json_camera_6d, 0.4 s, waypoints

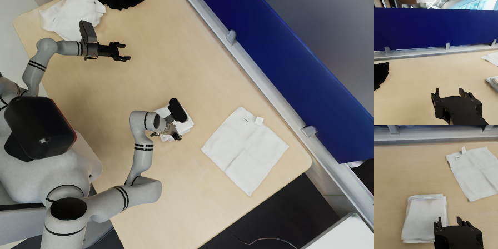R -46 31 1025, 25 13 96, 51 82 -25, 51. L -290 -338 1075, 73 -15 67, 41 88 -25, 64. Camera 1069, 0 -30 -96
{"right": {"position": [-0.046, 0.031, 1.025], "rotation": [0.823, -0.552, -0.134, 0.511, 0.823, -0.246], "gripper": 0.051}, "left": {"position": [-0.290, -0.338, 1.075], "rotation": [0.547, -0.456, -0.702, 0.406, 0.878, -0.255], "gripper": 0.064}}

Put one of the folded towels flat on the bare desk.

{"right": {"position": [-0.054, 0.026, 1.031], "rotation": [0.841, -0.530, -0.107, 0.491, 0.832, -0.260], "gripper": 0.050}, "left": {"position": [-0.290, -0.338, 1.075], "rotation": [0.547, -0.456, -0.702, 0.406, 0.878, -0.255], "gripper": 0.064}}
